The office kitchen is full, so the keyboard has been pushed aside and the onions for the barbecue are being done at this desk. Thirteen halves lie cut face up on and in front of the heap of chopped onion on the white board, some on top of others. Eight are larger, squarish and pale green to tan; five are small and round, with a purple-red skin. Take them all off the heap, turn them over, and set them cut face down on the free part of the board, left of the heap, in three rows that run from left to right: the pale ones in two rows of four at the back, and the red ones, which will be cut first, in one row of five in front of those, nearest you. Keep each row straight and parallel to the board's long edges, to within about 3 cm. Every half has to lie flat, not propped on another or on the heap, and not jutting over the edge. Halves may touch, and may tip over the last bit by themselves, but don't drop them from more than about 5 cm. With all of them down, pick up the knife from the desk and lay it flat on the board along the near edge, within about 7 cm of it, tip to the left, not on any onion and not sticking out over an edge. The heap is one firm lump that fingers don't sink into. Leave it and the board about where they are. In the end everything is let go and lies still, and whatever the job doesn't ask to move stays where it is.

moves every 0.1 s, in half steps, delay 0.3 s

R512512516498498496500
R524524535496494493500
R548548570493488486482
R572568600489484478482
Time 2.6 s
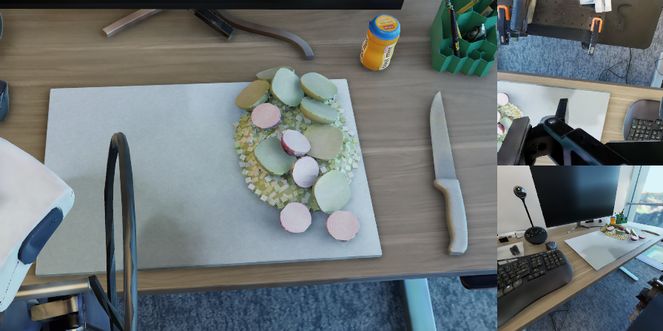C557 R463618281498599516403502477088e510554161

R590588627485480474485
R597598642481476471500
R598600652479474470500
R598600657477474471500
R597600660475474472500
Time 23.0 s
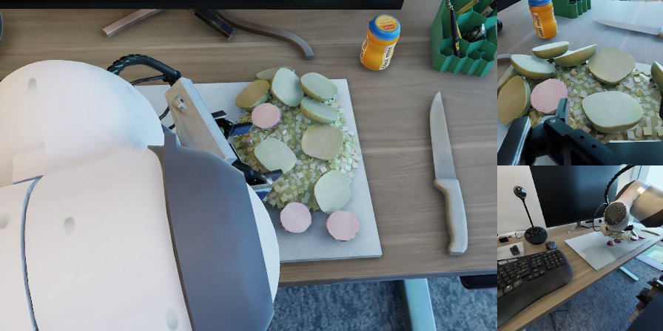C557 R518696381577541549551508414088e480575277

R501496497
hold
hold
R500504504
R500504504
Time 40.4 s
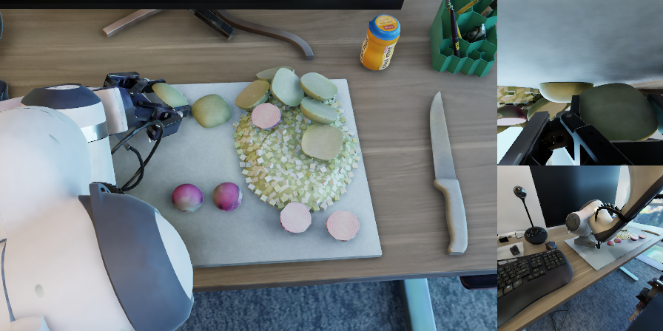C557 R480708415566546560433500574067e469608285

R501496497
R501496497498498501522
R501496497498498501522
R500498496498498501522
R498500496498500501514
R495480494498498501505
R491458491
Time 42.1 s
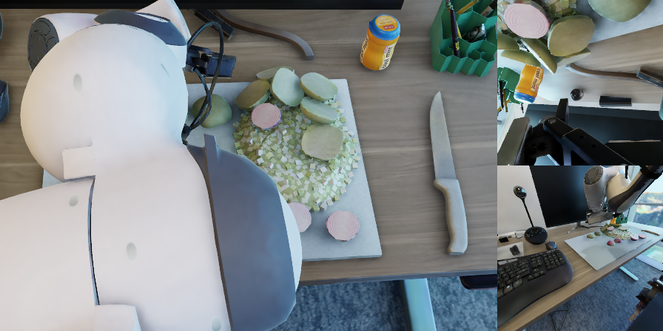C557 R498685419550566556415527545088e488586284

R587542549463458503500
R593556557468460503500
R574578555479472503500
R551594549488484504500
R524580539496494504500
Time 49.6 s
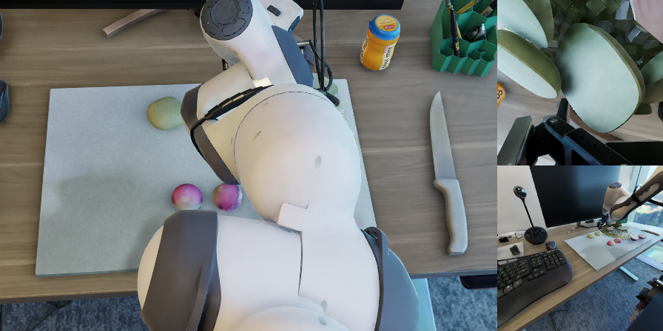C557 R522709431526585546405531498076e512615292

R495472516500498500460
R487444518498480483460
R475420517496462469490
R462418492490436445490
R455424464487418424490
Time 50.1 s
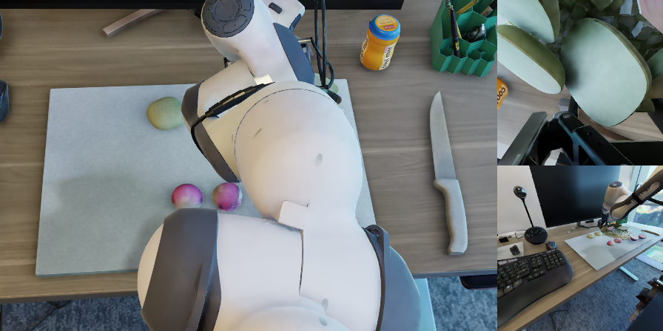C557 R522707432526584547405532496070e511612291

R455442435481408411490
R454456416477406404490
R454468402471406401490
R451472397467408398490
R446478395463412393490
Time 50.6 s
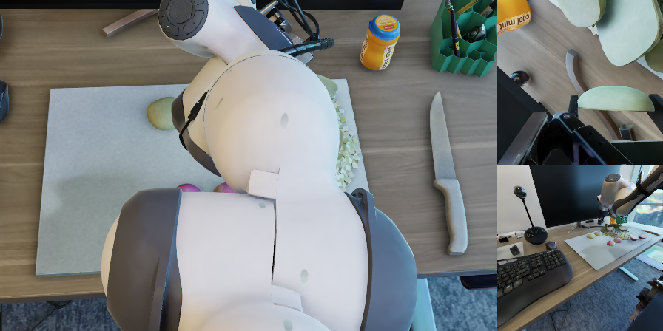C557 R515695429537574557440566454070e505599289

R440482396462416392490
R440490400460422388490
R438496406460426388490
R439506417462434392490
R441512426462440396490
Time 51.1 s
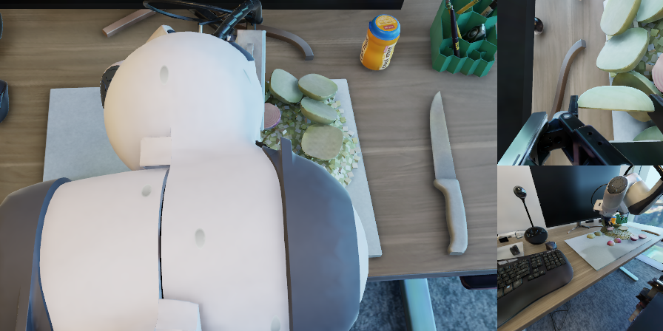C557 R509693411548559565521564426070e491583284

R448522445469450410490
R454530460474458426490
R461534484482468446490
R468542503489476461490
R471542519494482474490
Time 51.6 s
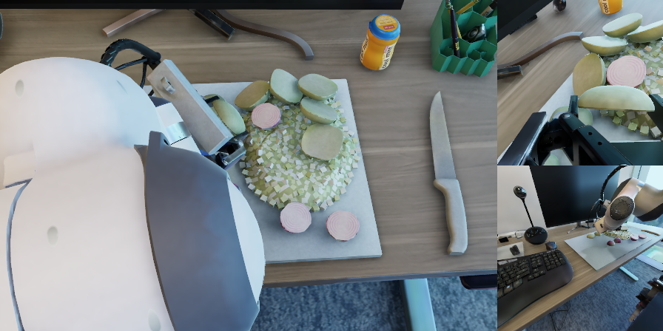C557 R503698394557544569571517431070e478579279

R471542528498484483490
R469536536501486488490
R465530542503486492490
R463522543505488493490
R460516542504488496490
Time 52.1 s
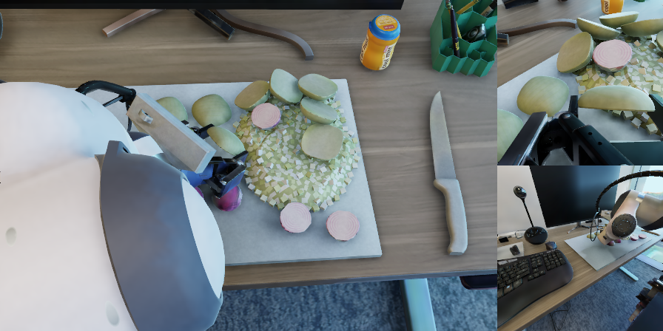C557 R503705390559541570576501435070e474582279

R461512539504488496490
R461508539504488496490
R460508537504488496490
R460508537504488496490
R465508533505490497490
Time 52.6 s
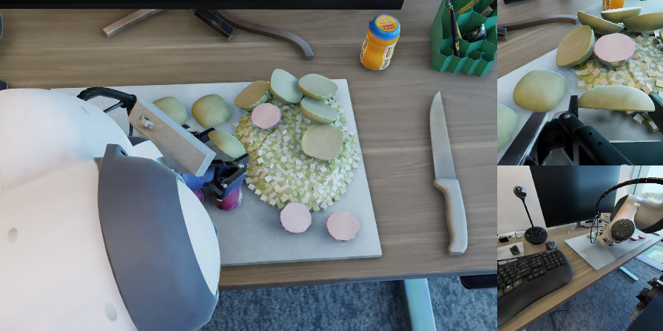C557 R504706390559540570576500436070e473585280

R472506525504494498490
R482502518
R493498508
R499496503
R504496498
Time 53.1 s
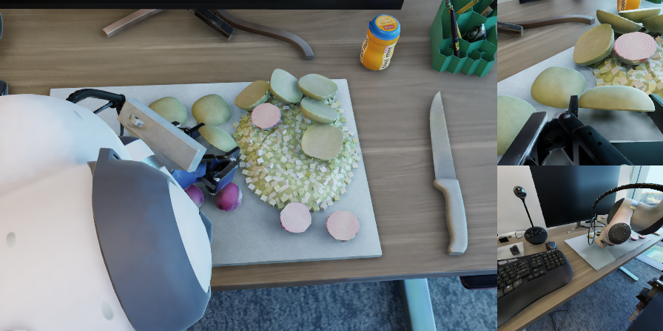C557 R499708395556538573580499440070e472587281

R504496496
R504498496
R504498496
R504498496
R504498496
R502498495
R500498496
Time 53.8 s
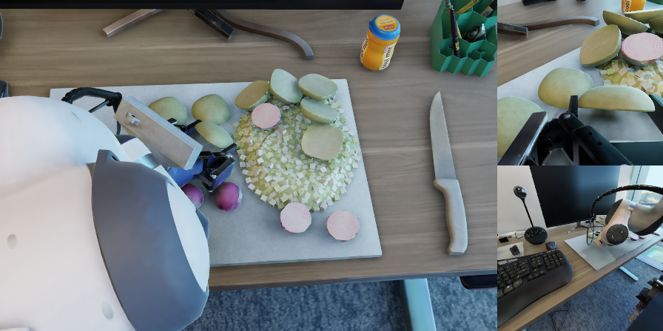C557 R498708396556537574580499440070e472588281

R499498494
R499496494
R500496496
R500496496
R501498497
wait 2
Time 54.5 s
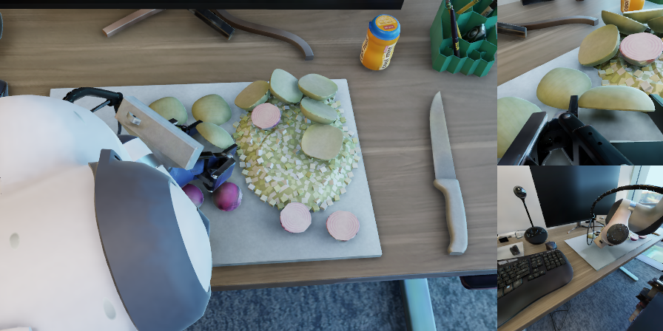C557 R499708395556538574580499439070e472588281

hold
hold
hold
R500500500501500502518
R500500500501500502518
R500500500501500502518
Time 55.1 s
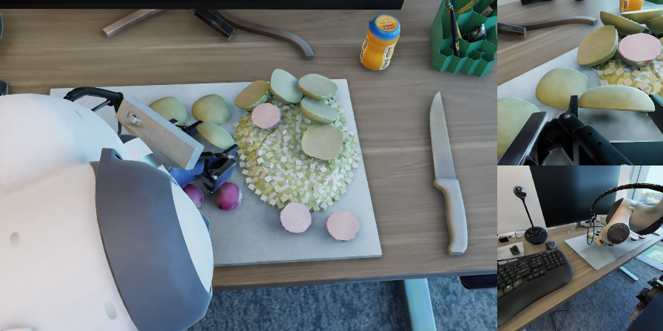C557 R499707395556538573580499439070e472587281

R500500500500500500511
R496482493
R496464487501502502500
R509444455503514505483
R523428424504526509483
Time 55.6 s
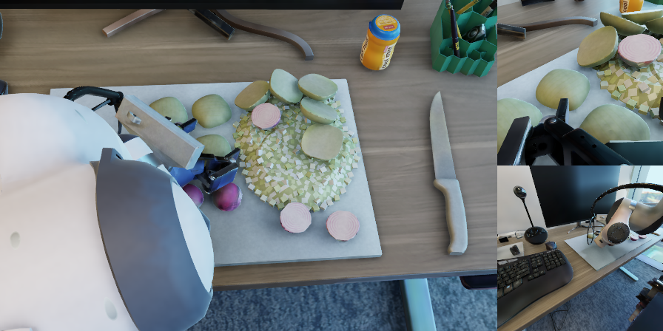C557 R499707395556538573579499439088e473586280

R550438384508544512486
R569450354512556512500
R582474341515562513500
R590490339519564511500
R585502360520558508500
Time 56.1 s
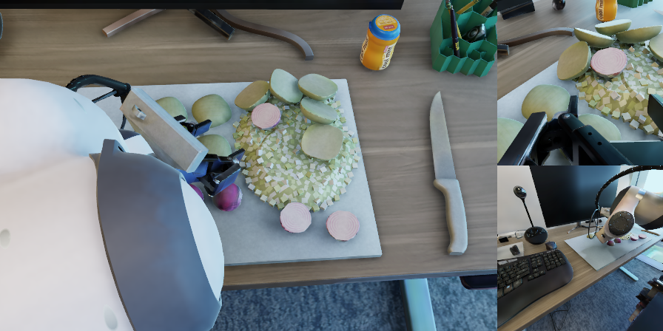C557 R505698384566540564568506427071e474577276

R576508382521552505500
R559514417517540503500
R548518443514530502500
R531512472512520501500
R519508488509514500500
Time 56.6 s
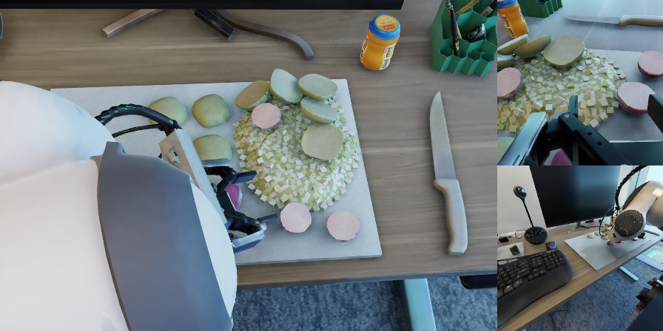C557 R520699359582539541538516409071e475571272

R511504499508508498500
R508504503508506498500
R506504504505506497500
R506504504505506497500
R504504504505504497500
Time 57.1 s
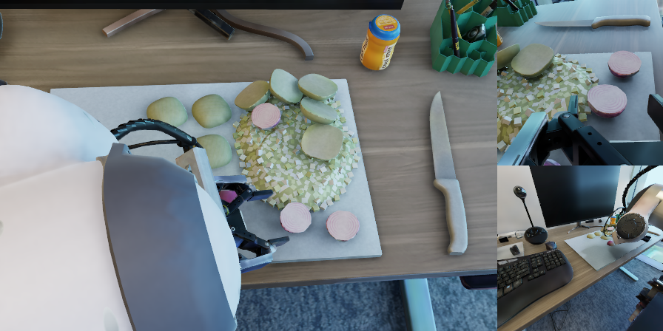C557 R523701355584540537532518407071e475571273

R502504508
R498504510
R497502508
R496500506
hold
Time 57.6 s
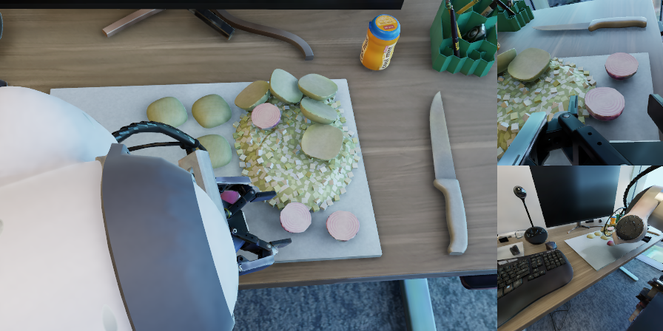C557 R524701354585538536530521407071e475572273

hold
hold
R501498497
R503498496
R503498496
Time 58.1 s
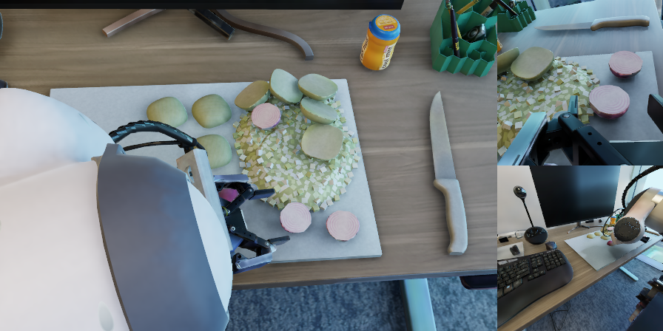C557 R523701355585537536530521407071e474573274

R503498496
R503498496
R503498496
R501498497
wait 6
R513510505
R526520512
R535530516
R537540520
R530544525
R526544530
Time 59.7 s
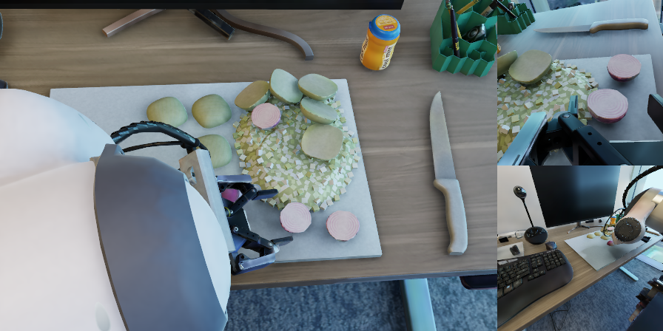C557 R526701355586536535530520407071e475574274

R520540530
R515536530500496504500
R509530527500496504500
R505524524500494504500
R503520523500494504500
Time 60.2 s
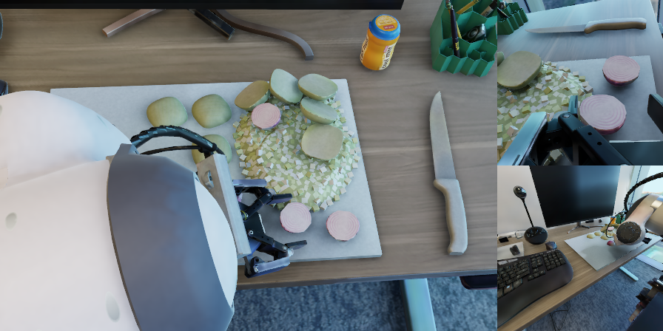C557 R531705356587536534529520406071e475576276

R502520521500494504500
R501518520
R503518519
R504516516
R503514510
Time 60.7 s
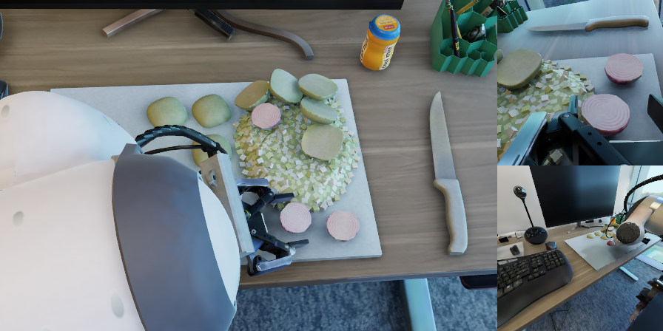C557 R531706357586537535529520406071e476578277

R498510505
R496506502
R494502501
R495498498
R497496499
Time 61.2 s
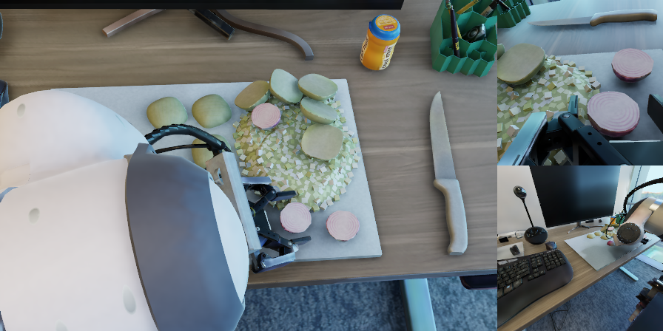C557 R532708359585538536530521407071e477579278

R501496497
R503496496
R503496496
R501496497
R501496497
R501496497
R501496497
R501494497501500497460
R501494497501500497460
R501494497501500497460
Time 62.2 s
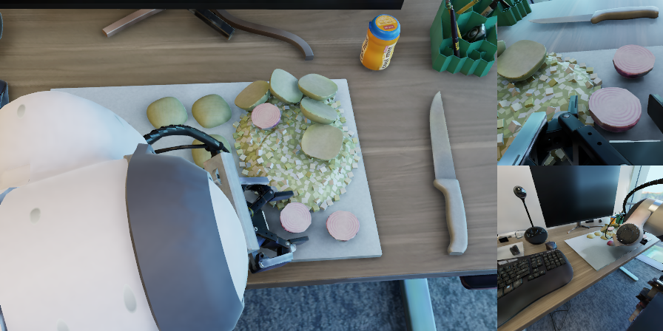C557 R531709359585539536531521407071e477579278

R499496498499500498460
R496478497503502501460
R494462496508504503460
R470442499535514516460
R446430500562526530490
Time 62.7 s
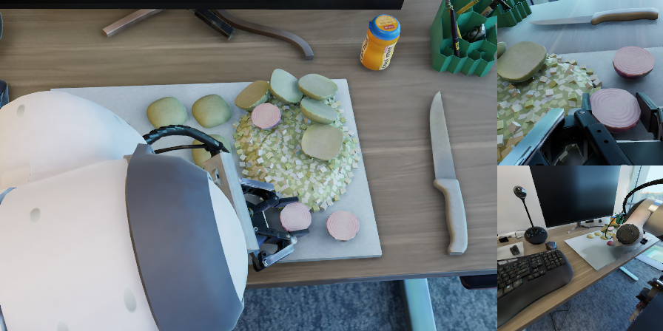C557 R531708359585538536531521407049e477578278

R419432502589536545490
R403442501607546554490
R394456499615552561490
R396470498619554564490
R397482500620556566490
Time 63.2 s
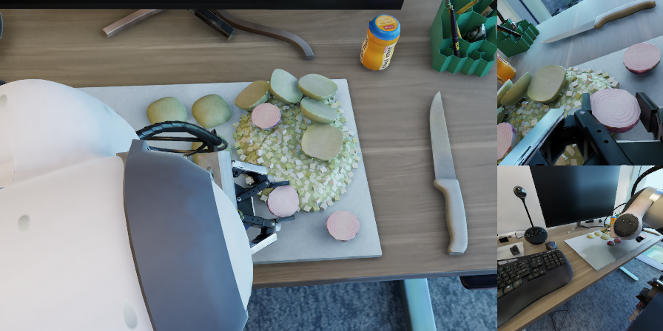C557 R522699362583539540510560421049e476573274

R401488502618558567490
R401494507619560568490
R400496514617560569490
R401504516615562570490
R402510517613562571490
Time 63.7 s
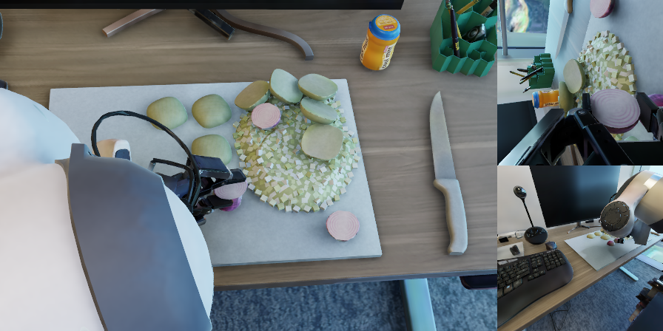C557 R502695364579542544458590489049e472569270

R404524518610562568490
R409536518607560568490
R423552516591552558490
R436564516578546549490
R461568512552532532490
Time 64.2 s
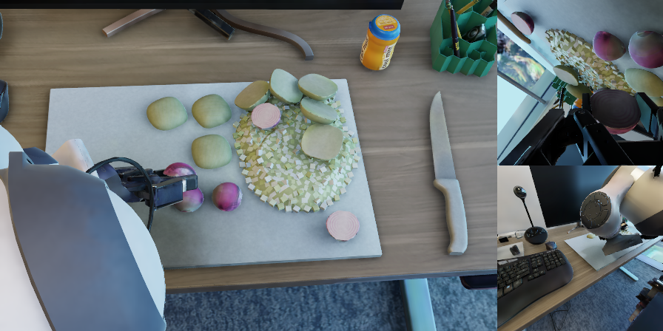C557 R484694366575546547435542563049e466571268

R478566511532522520490
R491558509516514510490
R497548508507508505490
R496534506
R496524506
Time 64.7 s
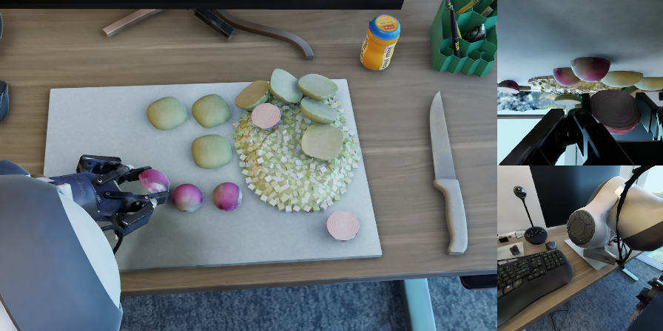C557 R476703367574546549444502583049e461577270

R496518506
R496516506
R496516506
R498516505
R497512504
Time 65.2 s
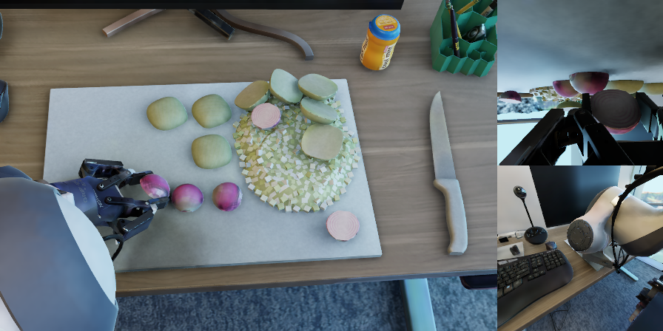C557 R476705367575546549446499584049e460580271

R497508504
R496504502
hold
hold
hold
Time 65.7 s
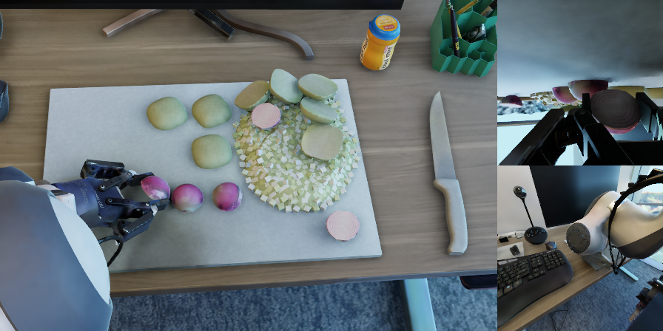C557 R476707368575546548446500584049e459582271

hold
hold
hold
hold
hold
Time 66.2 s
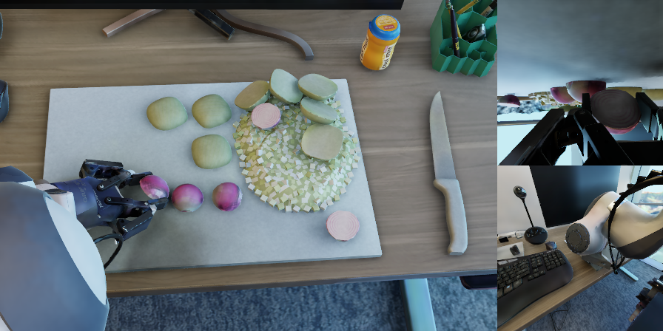C557 R476707368575546548446500584049e459582271

hold
R501498497500500500518
R501496497500500500518
R501496497500500500518
R501496497500500500511
R497476495498500501500
R494454492496500502500
R502432495485496510500
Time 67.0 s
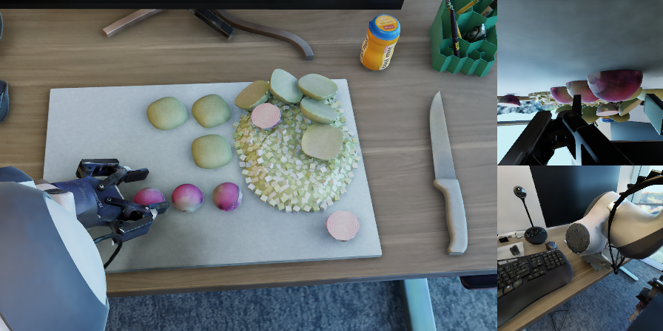C557 R476707368575546548446500584067e459581271

R511414495473492518500
R535414503456484533523
R561418510444478545523
R581432516440474554520
R589442518441472556510
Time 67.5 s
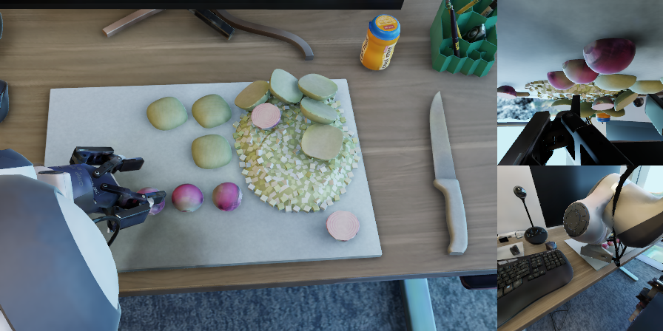C557 R475698370570555546443506582069e466574269

R590456520449470554500
R583468524455470553500
R585480532466468553500
R591486540473466554500
R611490557490462552500
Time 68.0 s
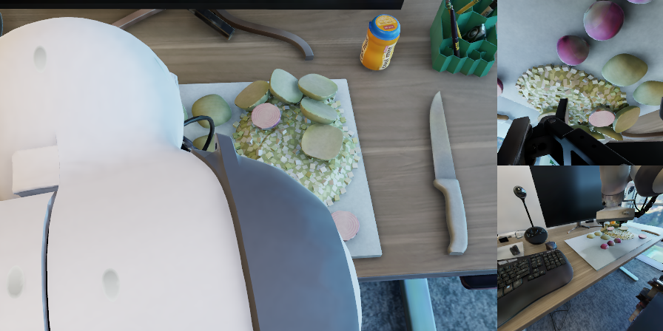C557 R493687376539588528427510568088e492560267

R628492573502460550500
R638504586525458541500
R641516595544456534500
R624530593557456521500
R611538588564458513500
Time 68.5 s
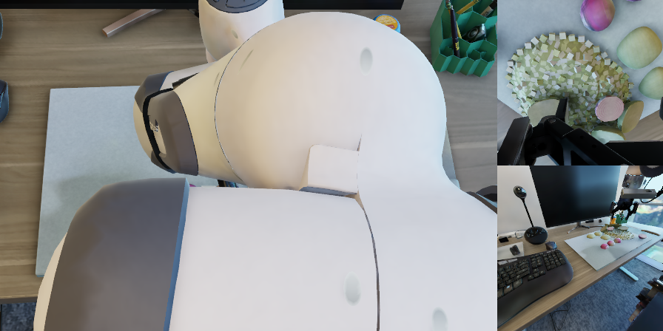C557 R516681384503596527413489548088e517561266

R581544578561466506500
R561546573555472502500
R534552564540482500500
R517554556530488501500
R505540547517494503500
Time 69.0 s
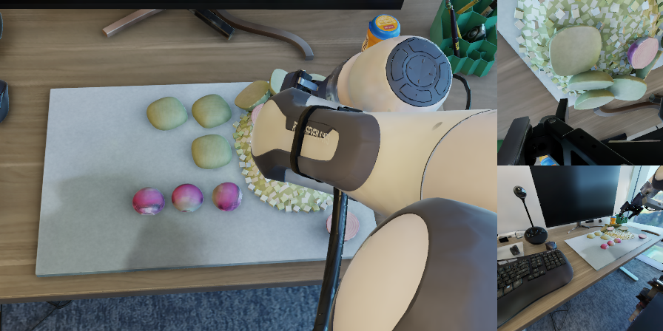C557 R539686396486581558405473516088e541574266

R500522536511498504500
R503508528506500504500
R505500520
R505500515
R506504513
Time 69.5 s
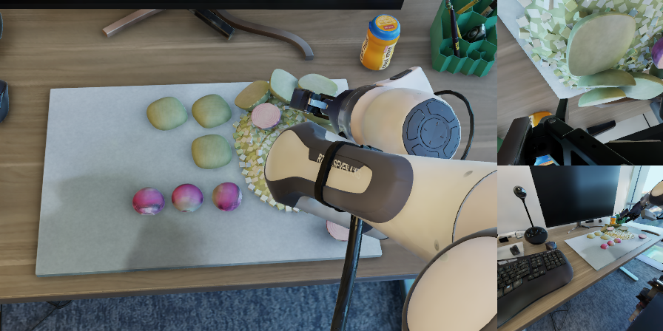C557 R540693401483573566404472507088e550586268

R504506509
R503508505
R501506502
hold
hold
